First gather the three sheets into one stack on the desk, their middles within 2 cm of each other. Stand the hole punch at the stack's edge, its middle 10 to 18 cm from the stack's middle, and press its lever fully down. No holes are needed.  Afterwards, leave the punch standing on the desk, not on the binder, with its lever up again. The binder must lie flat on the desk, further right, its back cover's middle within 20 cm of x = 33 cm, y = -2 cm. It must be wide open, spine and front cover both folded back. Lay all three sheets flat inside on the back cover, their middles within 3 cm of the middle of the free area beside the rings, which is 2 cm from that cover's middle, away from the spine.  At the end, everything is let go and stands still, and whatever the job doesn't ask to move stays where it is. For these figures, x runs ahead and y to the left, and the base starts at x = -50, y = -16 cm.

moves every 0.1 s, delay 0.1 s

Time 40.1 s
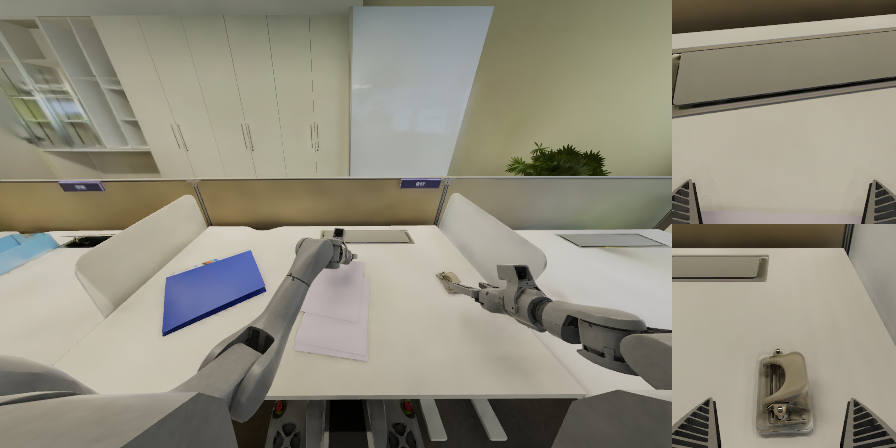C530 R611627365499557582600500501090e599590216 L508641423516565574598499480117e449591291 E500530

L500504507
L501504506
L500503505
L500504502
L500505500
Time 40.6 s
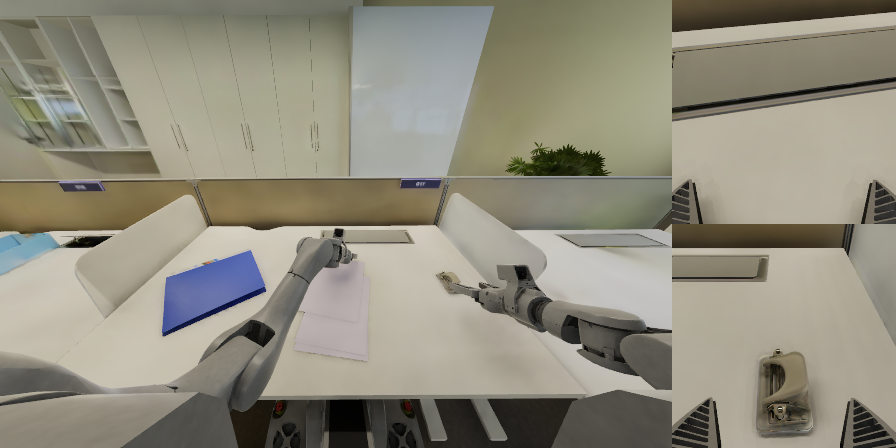C530 R611627365499557582600500501090e599590216 L508642425517565574598499479117e448590293 E500530

L499506499
L498505498
L499504498
L499503499
L499503499
L499503499
L499503499
L499503499
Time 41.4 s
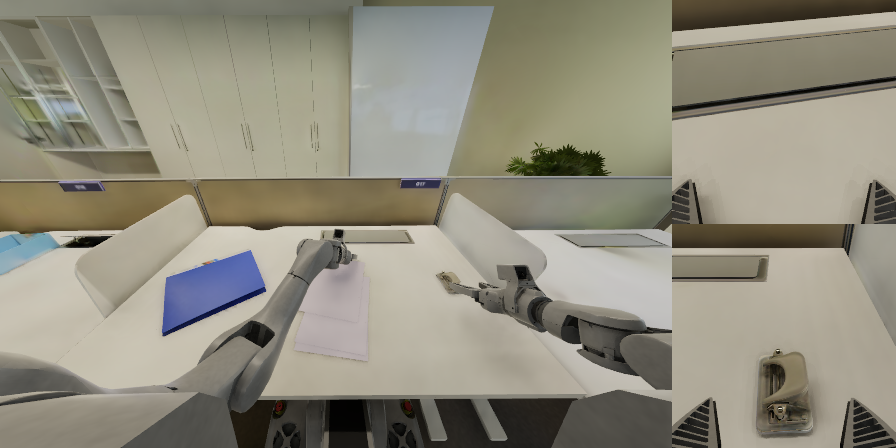C530 R611627365499557582600500501090e599590216 L508643425517564575598499479117e448591292 E500530

L499503499
L498503493
L497503487
L497503479
L499503474
L501504471500499500500
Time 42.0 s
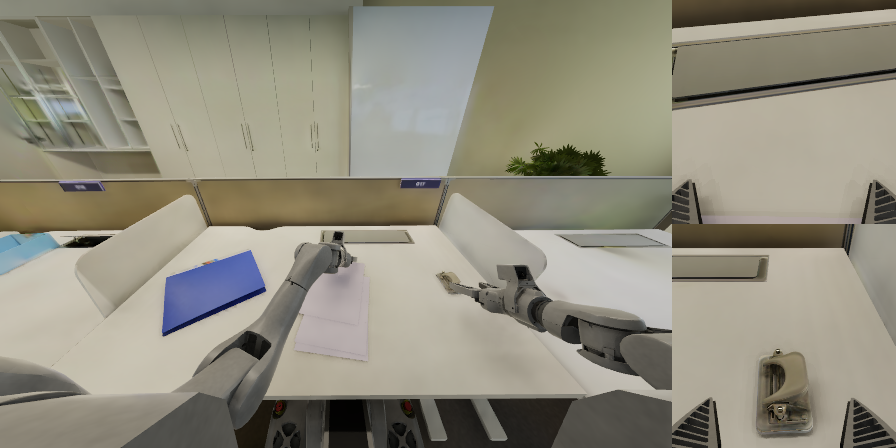C530 R611627365499557582600500501090e599590216 L508642419517564575598499479117e448594287 E500530

L502504470499498500500
L502505469
L503504471499498500500
L502504481
L503504483
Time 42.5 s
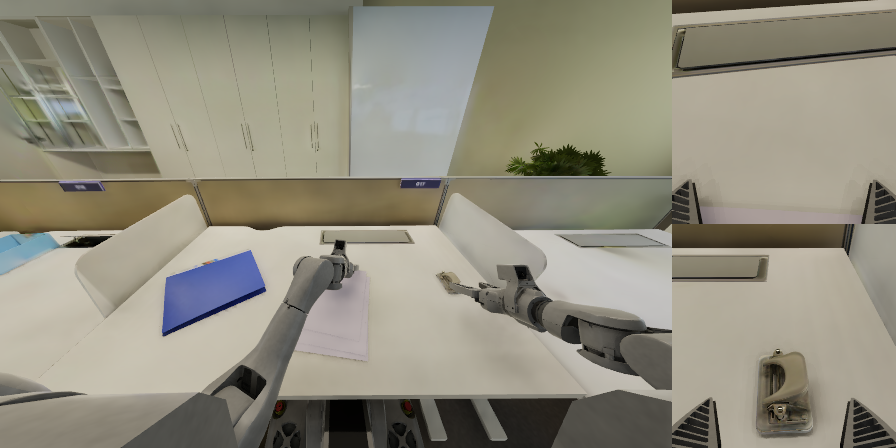C530 R611627365499557582600500501090e599590216 L508643407514564576598499483117e449599277 E500530

L502503482499499500500
L501503485
L501503492
L500504496
L501502502
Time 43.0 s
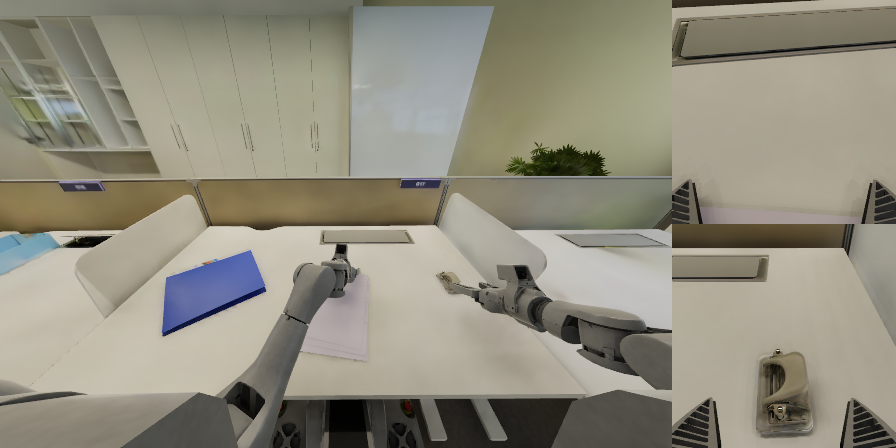C530 R611627365499557582600500501090e599590216 L509643403514564576599498484117e450600273 E500530

L502500505
L501499507
L501498506e496496511
L501498506e495496511
L499497508
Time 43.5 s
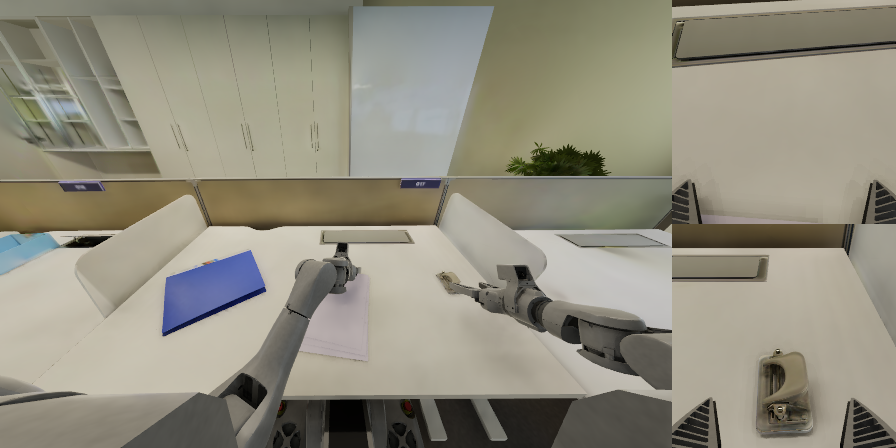C530 R611627365499557582600500501090e599590216 L510643405514565575599498483118e450599276 E500530

L500496508
L501496507
L502497505
L502497503
L501498502
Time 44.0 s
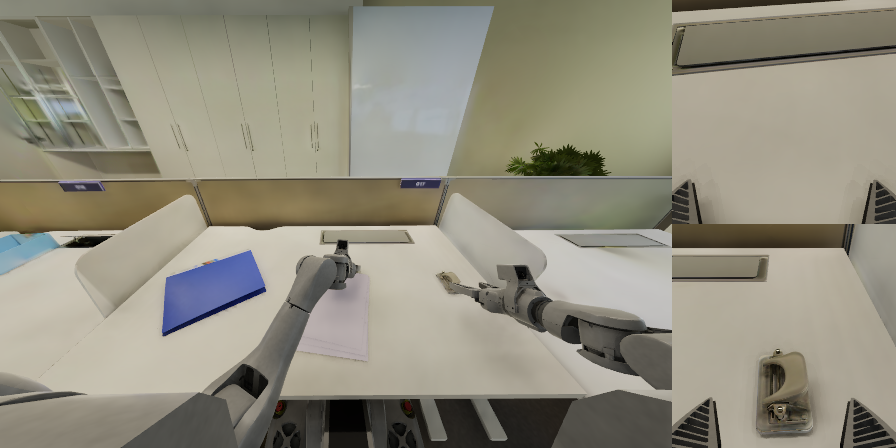C530 R611627365499557582600500501090e599590216 L510642407513565575599499483118e449598278 E500530

L501498501
hold
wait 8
L499502500500503500500
L498504499500506500500
L495507497500504501500
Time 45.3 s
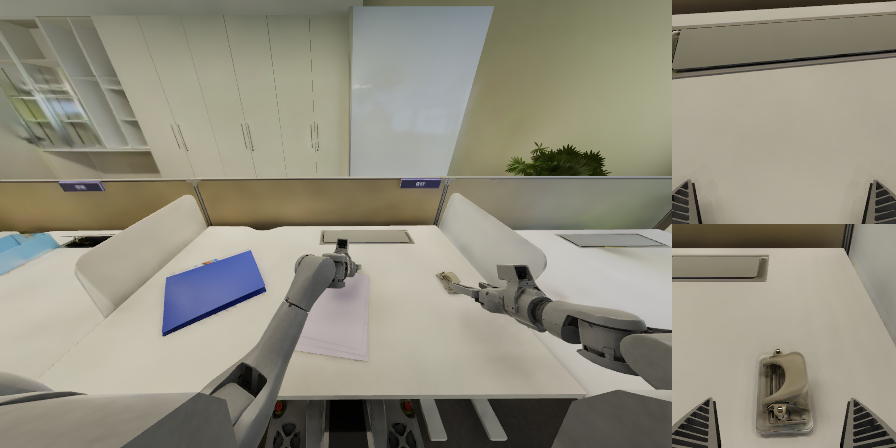C530 R611627365499557582600500501090e599590216 L510641407517564575598498480118e448599278 E500530

L496509495
L497507485500499501500
L495504478500497500500
L493504474499496500500
L494506473499495500500
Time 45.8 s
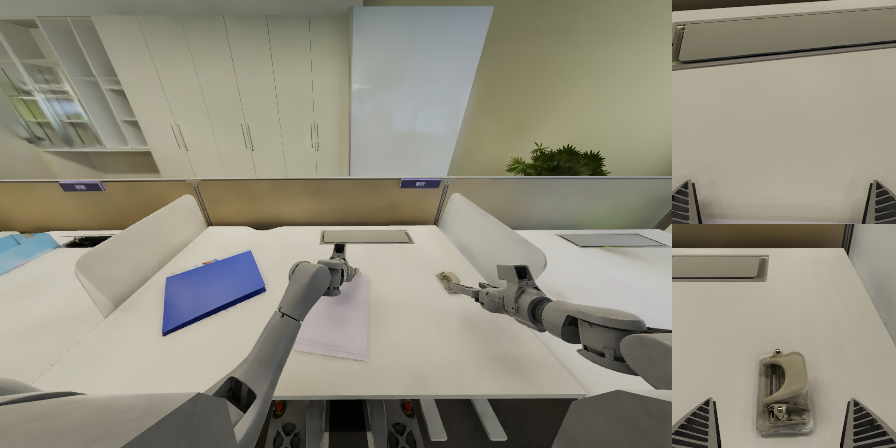C530 R611627365499557582600500501090e599590216 L507642399514564576599498483118e446601271 E500530

L496505470499497501500
L500505467e496507475
L502505463e491506473
L503506461499502500500
L502505473
